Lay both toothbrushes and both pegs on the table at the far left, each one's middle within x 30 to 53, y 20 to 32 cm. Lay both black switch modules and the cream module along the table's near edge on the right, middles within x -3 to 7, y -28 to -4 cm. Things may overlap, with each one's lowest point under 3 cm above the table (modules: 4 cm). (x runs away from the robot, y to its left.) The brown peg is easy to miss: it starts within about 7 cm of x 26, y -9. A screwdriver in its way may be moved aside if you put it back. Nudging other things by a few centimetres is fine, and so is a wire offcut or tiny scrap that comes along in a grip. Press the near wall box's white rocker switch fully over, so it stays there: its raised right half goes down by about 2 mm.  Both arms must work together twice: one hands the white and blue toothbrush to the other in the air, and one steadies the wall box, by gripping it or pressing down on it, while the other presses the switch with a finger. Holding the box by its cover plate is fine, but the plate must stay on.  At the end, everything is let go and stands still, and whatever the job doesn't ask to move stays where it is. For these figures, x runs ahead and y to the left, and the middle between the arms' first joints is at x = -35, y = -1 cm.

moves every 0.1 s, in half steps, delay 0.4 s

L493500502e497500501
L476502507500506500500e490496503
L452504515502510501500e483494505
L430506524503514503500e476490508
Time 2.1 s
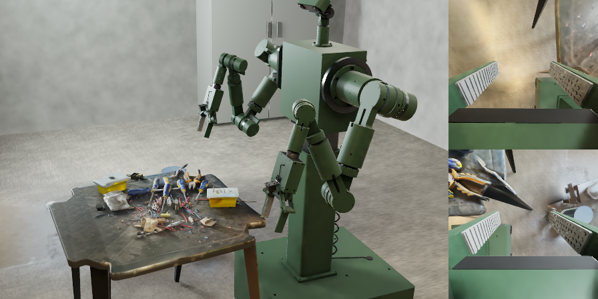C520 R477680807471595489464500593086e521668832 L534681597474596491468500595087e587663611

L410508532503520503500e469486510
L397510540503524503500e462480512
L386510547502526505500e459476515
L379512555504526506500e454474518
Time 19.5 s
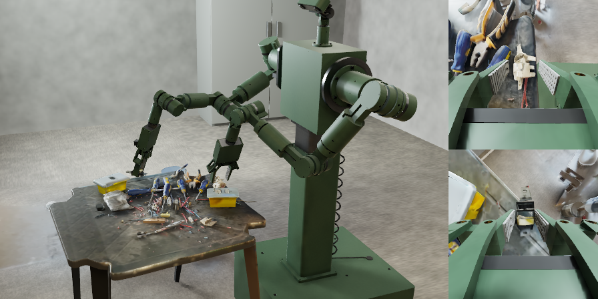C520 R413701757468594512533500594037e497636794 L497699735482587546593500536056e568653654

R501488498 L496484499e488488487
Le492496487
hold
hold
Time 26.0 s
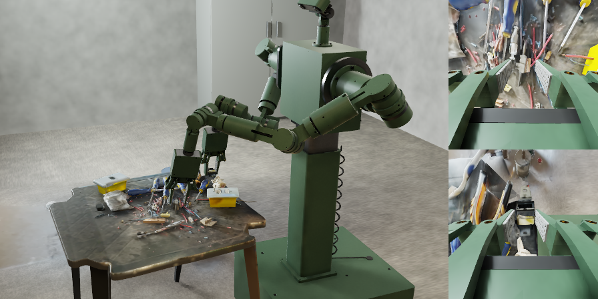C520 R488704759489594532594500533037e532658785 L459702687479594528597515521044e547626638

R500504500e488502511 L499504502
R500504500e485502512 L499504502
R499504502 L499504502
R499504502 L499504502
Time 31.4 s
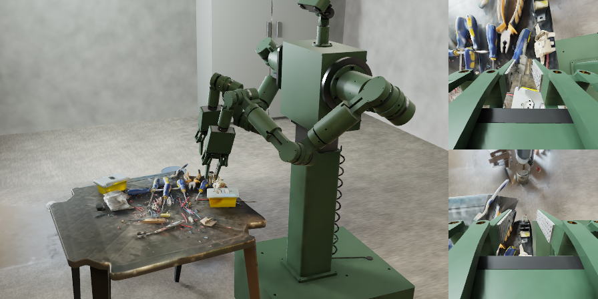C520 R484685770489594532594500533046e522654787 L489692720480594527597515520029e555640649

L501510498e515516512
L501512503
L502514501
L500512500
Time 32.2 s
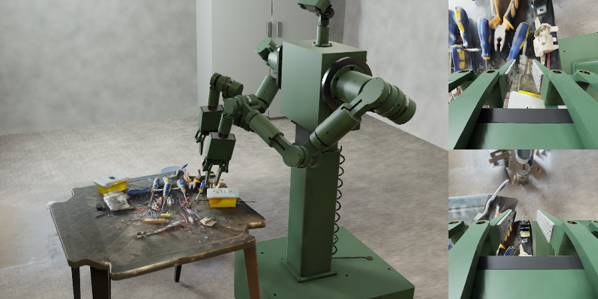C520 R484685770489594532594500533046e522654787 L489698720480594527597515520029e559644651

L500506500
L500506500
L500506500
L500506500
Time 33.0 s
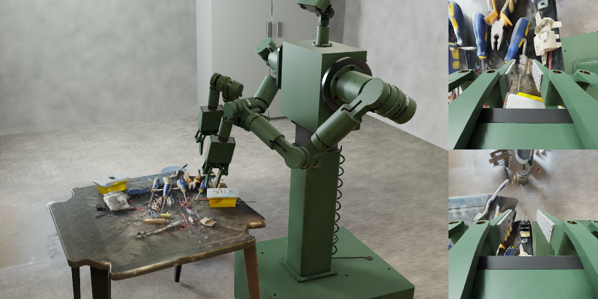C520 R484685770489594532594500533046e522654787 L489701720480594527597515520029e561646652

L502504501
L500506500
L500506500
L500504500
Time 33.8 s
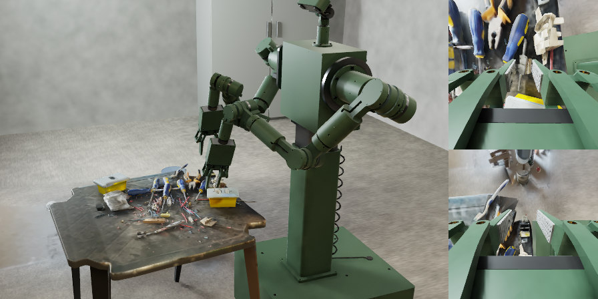C520 R484685770489594532594500533046e522654787 L489704720480594527597515520029e562647653

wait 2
L500500500502500501514
L500500500502500501513
L501502498500500500511
hold
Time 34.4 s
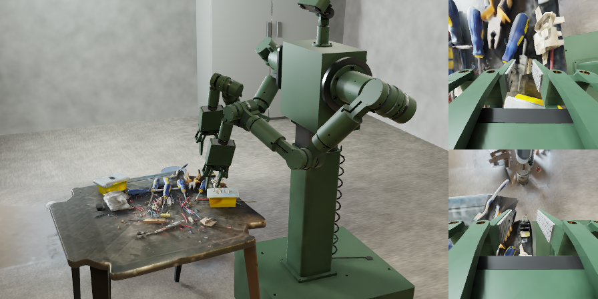C520 R484685770489594532594500533046e522654787 L489704720480594527597515520029e562647653

hold
hold
hold
L501476498
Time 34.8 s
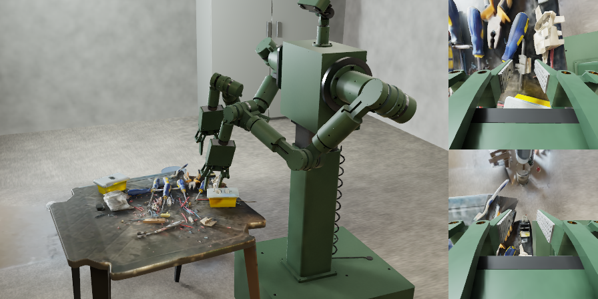C520 R484685770489594532594500533046e522654787 L489704720480594528597515520041e562648653

L501454496
L500428494
L501412490
L499446496
L498486499
hold
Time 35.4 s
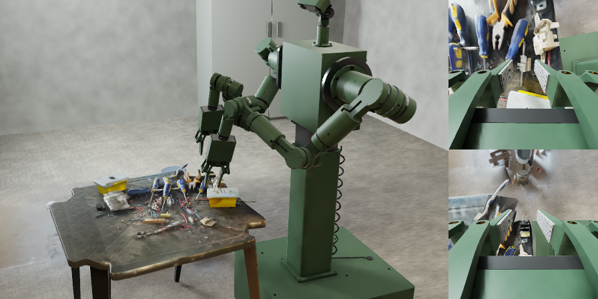C520 R484685770489594532594500533046e522654787 L490697719480594528597515520041e561646653

hold
L505506487501502496500e501504490
L517518453509508486500e502514463
L524522413519516481500e507522431
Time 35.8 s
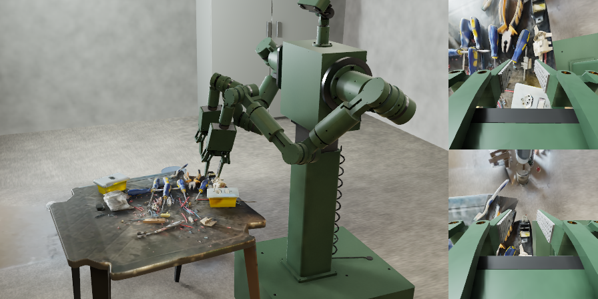C520 R484685770489594532594500533046e522654787 L490688718480594528597515520041e559643653

L524510390527518482500e512526411
L519490386531518490500e513520407
L509474401528514499500e516514419
L502478435518508502500e512506449
L499490472508502503500e505502480
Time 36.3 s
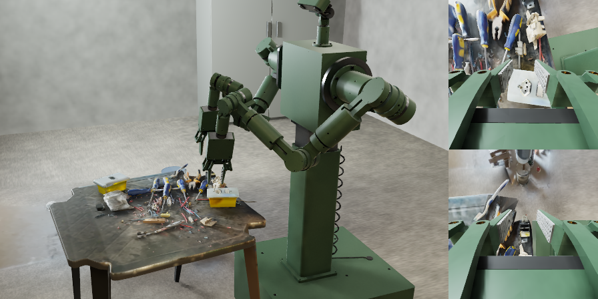C520 R484685770489594532594500533046e522654787 L494691705493592539599503512041e560646644

L499498496
hold
hold
hold
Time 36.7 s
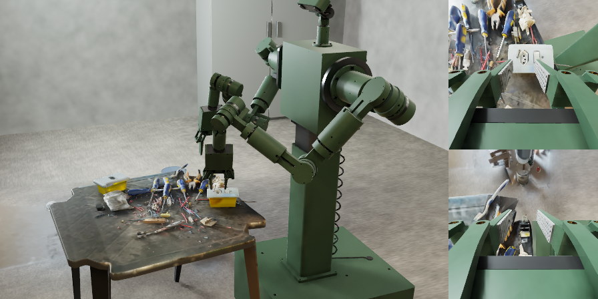C520 R484685770489594532594500533046e522654787 L496688689498584554600500503041e562649630

R504508482494500500500e508502496
R518528432475502498500e529510491
R537544371453506496500e553516481
R555540324435512492500e576518476
R568520301429518486500e586514473
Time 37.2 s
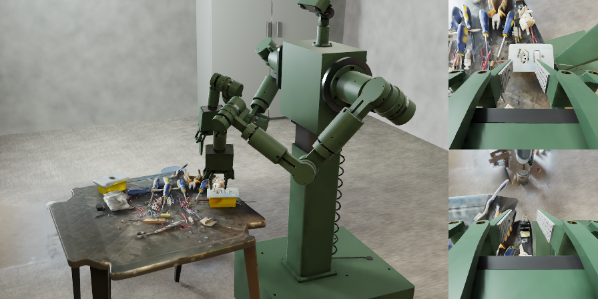C520 R484685769489594531594501533046e523655786 L496688688498584555600501503041e562649629

R571492304428524481500e588508474
R562470329433526479500e584504477
R545462372448524480500e568498481
R526470426469516485500e540498489
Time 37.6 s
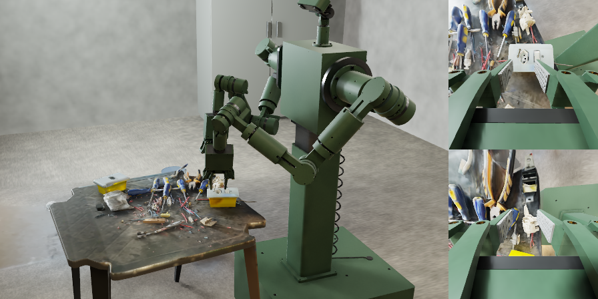C520 R492692738493600493597508524046e534657783 L496688688498584555600501503041e562649629

R509488474489506494500e514498496
R501498496
hold
hold
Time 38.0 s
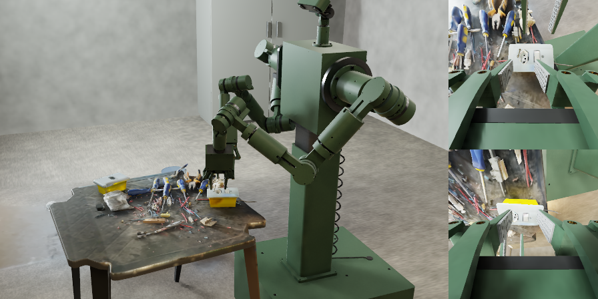C520 R503687706501588452600501505046e549658778 L496688688498584555600501503041e562649629

hold
R500504494500500500495 L501504504500500500495
R500508487500500500495 L499508508500500500495
R501510485500500500495e476512519 L500510511500500500495
R501510485500500500489e468514525 L500510511500500500489
R497510490502500501489 L499508510500500500495
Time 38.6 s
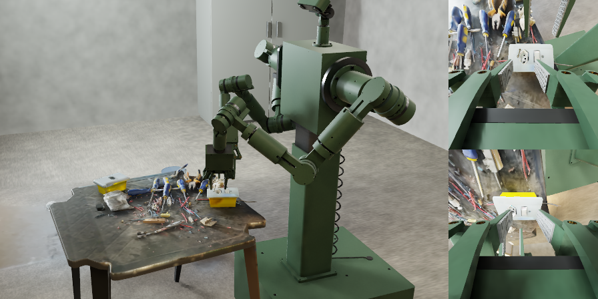C520 R503686704502587450600500503046e550658778 L496688688498584555600501503041e562649630

R500508489500500500489 L499506508500500500489
R499508491500500500489e476510521 L501508504500502500489
R500510494500500500489e465512528 L501510503500500500495
R496510499500500500489 L499508502500500500490
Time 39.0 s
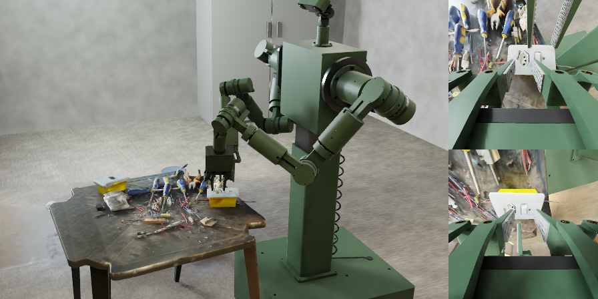C520 R504688701502587450600500503033e547660781 L496690691498584555600501503028e563650631

R499510497500500500493 L499508502500500500493
R499508496500500500495e479506518 L499506502500500500492
R501508498500500500495e471506524 L502506501500500500495
R497508501 L500506500
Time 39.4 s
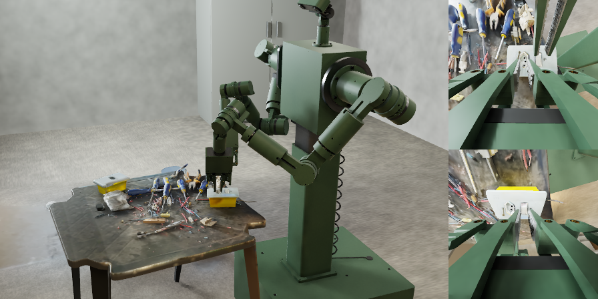C520 R504690699502586450600500503014e543661784 L496691692498584555600501503014e563650631

R499506497 L500506500
R499504496 L500504500
R501504498e478502515 L499504502
Re474502519 L500504500500502500505
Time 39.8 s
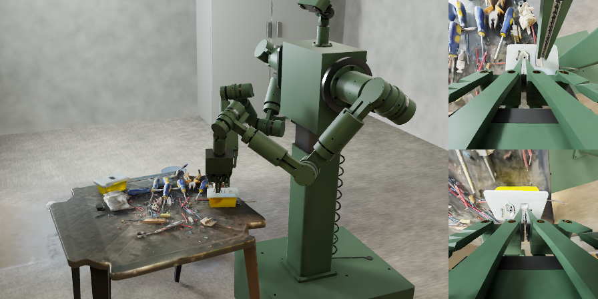C520 R504691698502586450600500503001e539662787 L496693692498584555600500504000e564651631

R497502503 L500504500
L500504500
L500504500
Re484500509 L500504500
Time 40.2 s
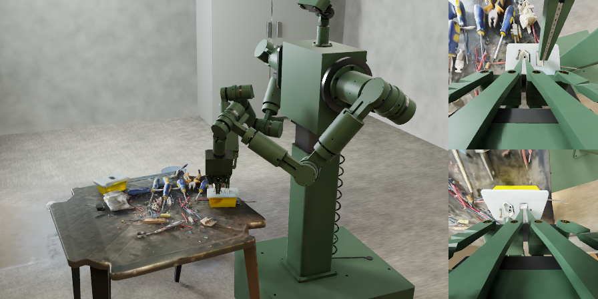C520 R504692697502586450600499503000e537662789 L496694692498584555600500503000e564651631

Re481500512 L501506498
L501506498
L500500500
hold
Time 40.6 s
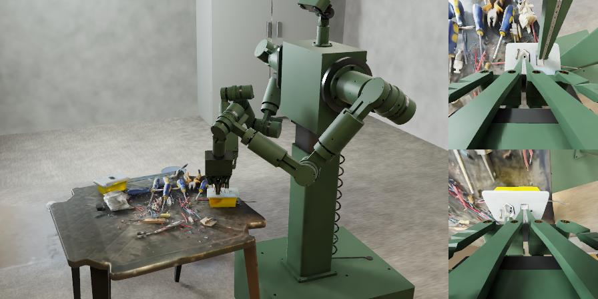C520 R504692698502586450600499503000e536662790 L496694692498584555600500503000e564651631

hold
hold
hold
hold
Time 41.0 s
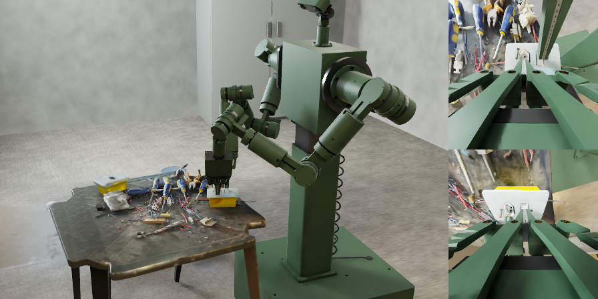C520 R504692698502586450600500503000e534663791 L495694692498583555600501503000e564651631

hold
R498500499
R498502499
R500504500
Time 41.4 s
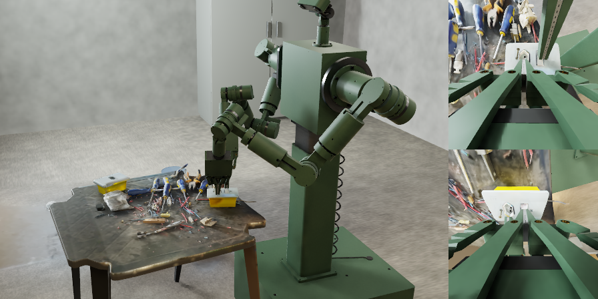C520 R504692698502586450600500503000e534663791 L495694692498584555600501503000e564651631

R500504500
R500504500
Re488500511
R500504500e485500512
R497504501
R498504499
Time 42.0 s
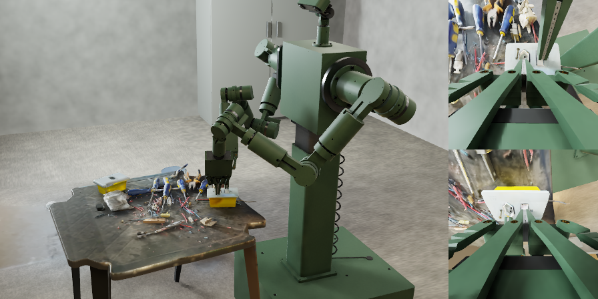C520 R503693698502586450600500503000e534663792 L495694692498584555600501503000e564651631

hold
R500504500
R500500500
hold
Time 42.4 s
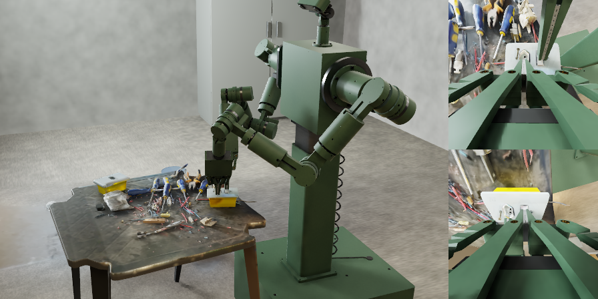C520 R504693698502586450600500503000e532663793 L495694692498584555600501503000e564651631

R500500500
hold
R499466508
R499432515
R498452506
R498486499
hold
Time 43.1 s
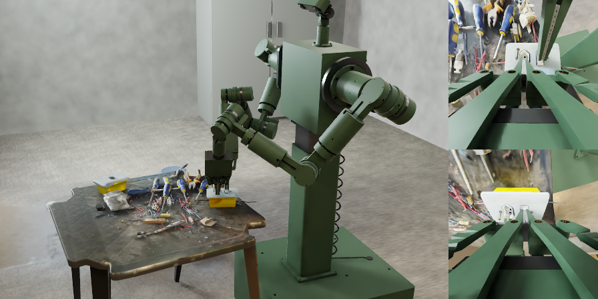C520 R504692698502587450600500503000e532663793 L495694692498584555600501503000e564651631

hold
R501486503500500500538 L501480496500500500534
R499472508500500500538 L501460492500500500534
R500456506500500500531 L499442491500500500527
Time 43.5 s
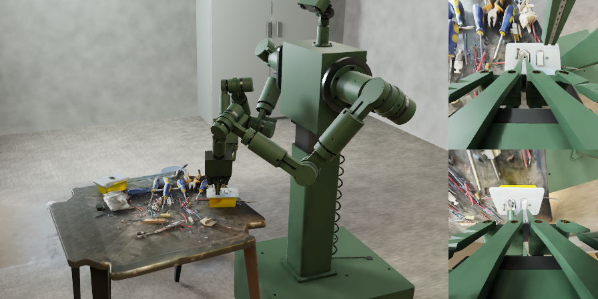C520 R503685700502586450600500503000e530660790 L495694692498584555600501503000e564651631

R501446504500500500511 L498430493500500500508
R500466500e479486493 L497458497
R499490497e486496504 L498488499
hold
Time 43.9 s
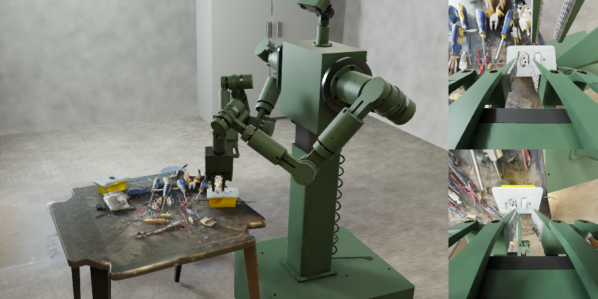C520 R504681701502587450600499503032e528659789 L496689691498584555600500503029e562649631

hold
hold
R483510519501504498500e495506513
R435538570506514496500e485520543
